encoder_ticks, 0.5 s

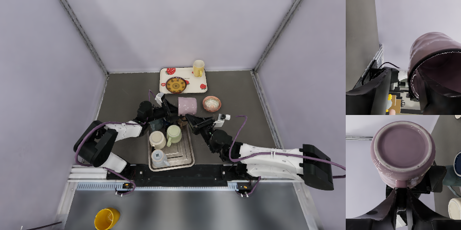R joints 66 58 22 36 43 88, 215 -35 252, 92 40 -1, 0 -1 -100, 13. L joints -31 89 33 52 39 -89, 264 -3 199, 34 -94 -6, 5 -5 100, 41. Camera -108 18 852, 48 3 -88, 0 -100 -4
2803,2704,2302,2463,2543,3050,13,1699,3056,2421,2638,2496,1039,41

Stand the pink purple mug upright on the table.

2802,2704,2301,2460,2543,3042,0,1700,3058,2441,2647,2495,1037,0
